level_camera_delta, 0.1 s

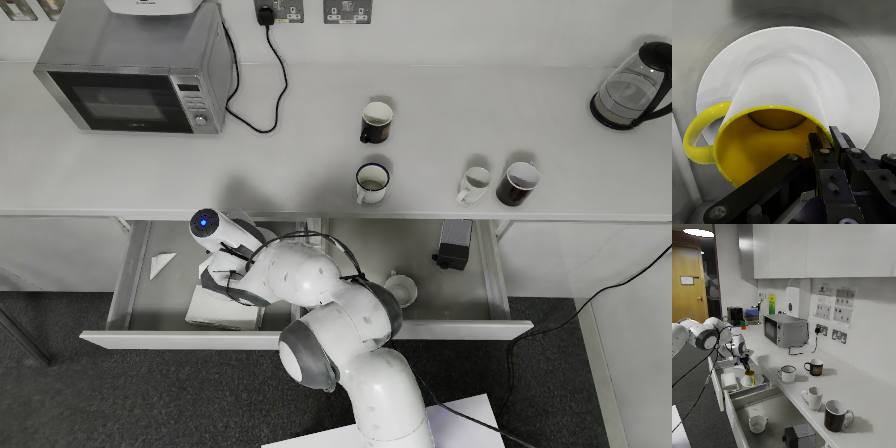R -286 1182 502, 1 98 20, -100 0 1, 6. Camera 1073, 0 89 45, 100 0 0

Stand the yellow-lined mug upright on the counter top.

R504458491500500501494
